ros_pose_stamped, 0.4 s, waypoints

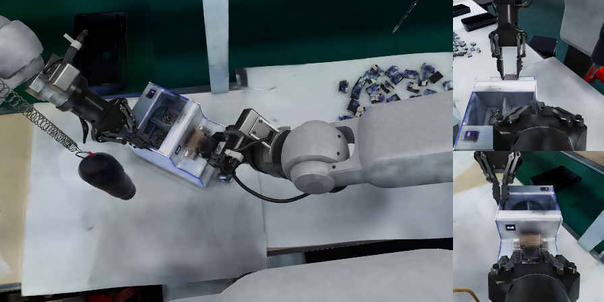R 363 32 107, 35 52 -78, 83 -56 0, 36. L 362 138 133, -41 -61 -68, -83 56 0, 5. Camera 121 23 879, 28 -3 -96, -12 -99 0
right_pose: {position: {x: 0.3629, y: 0.0324, z: 0.1066}, orientation: {x: -0.834, y: -0.440, z: -0.293, w: 0.156}}
right_gripper: {position: 0.0361}
left_pose: {position: {x: 0.3624, y: 0.1377, z: 0.1328}, orientation: {x: 0.428, y: -0.810, z: 0.187, w: 0.355}}
left_gripper: {position: 0.0046}

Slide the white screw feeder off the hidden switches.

right_pose: {position: {x: 0.3616, y: 0.0345, z: 0.1013}, orientation: {x: -0.826, y: -0.435, z: -0.316, w: 0.170}}
right_gripper: {position: 0.0000}
left_pose: {position: {x: 0.3617, y: 0.1397, z: 0.1287}, orientation: {x: 0.434, y: -0.819, z: 0.172, w: 0.333}}
left_gripper: {position: 0.0000}
